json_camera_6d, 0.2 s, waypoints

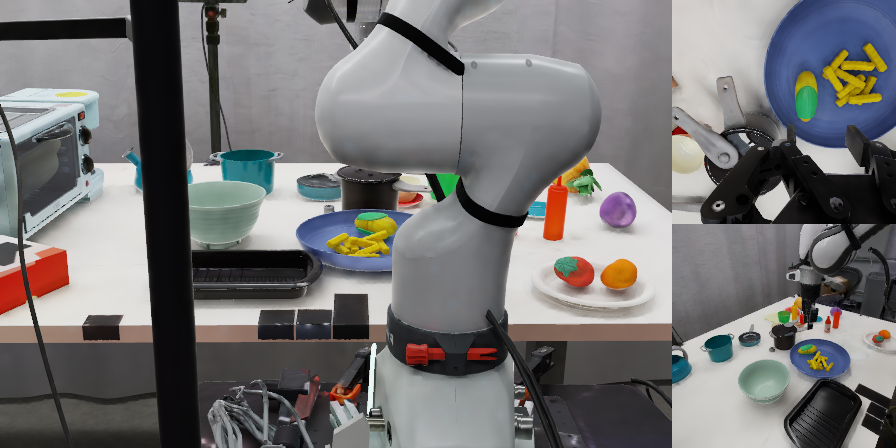R 66 -124 1413, 0 95 30, -65 23 -72, 53. Camera 480, 0 -95 -31
{"arm": {"position": [0.066, -0.124, 1.413], "rotation": [0.758, 0.200, -0.621, -0.653, 0.228, -0.723], "gripper": 0.053}}

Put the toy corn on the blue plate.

{"arm": {"position": [0.066, -0.122, 1.412], "rotation": [0.758, 0.199, -0.622, -0.653, 0.228, -0.723], "gripper": 0.054}}
